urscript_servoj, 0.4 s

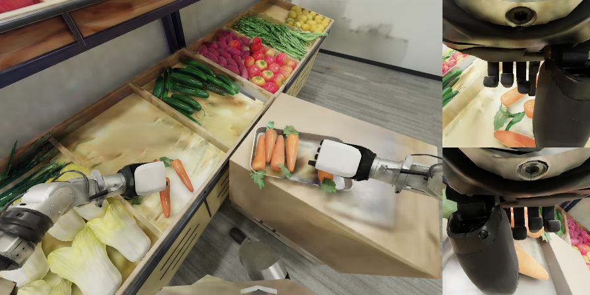R joints -39 -73 60 38 -82 -23 -55, 335 -285 362, 39 -12 -91, 27 96 -1, 30, tips -28 86 182, -25 131 191, -32 92 126, -46 99 117, -68 102 119. L joints -17 66 -26 16 103 -37 33, 291 280 329, 5 25 -97, -24 94 23, 70, tips -66 -64 183, -69 -151 190, -57 -90 120, -70 -97 107, -91 -102 104. Camera 77 22 830, 58 3 -81, 0 -100 -4
servoj([-0.6863, -1.2781, 1.0413, 0.6714, -1.4348, -0.4007, -0.9623]) # right
rq_move(176) # right
set_thumb([-0.028, 0.086, 0.182]) # right
set_index([-0.025, 0.131, 0.191]) # right
set_middle([-0.032, 0.092, 0.126]) # right
set_ring([-0.046, 0.099, 0.117]) # right
set_little([-0.068, 0.102, 0.119]) # right
servoj([-0.2913, 1.1509, -0.4454, 0.2799, 1.8062, -0.6411, 0.5695]) # left
rq_move(74) # left
set_thumb([-0.066, -0.064, 0.183]) # left
set_index([-0.069, -0.151, 0.190]) # left
set_middle([-0.057, -0.090, 0.120]) # left
set_ring([-0.070, -0.097, 0.107]) # left
set_little([-0.091, -0.102, 0.104]) # left

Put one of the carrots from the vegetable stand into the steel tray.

servoj([-0.7038, -1.4214, 1.0055, 0.5152, -1.3585, -0.4812, -0.9227]) # right
rq_move(255) # right
rq_move(78) # left
set_ring([-0.069, -0.097, 0.107]) # left
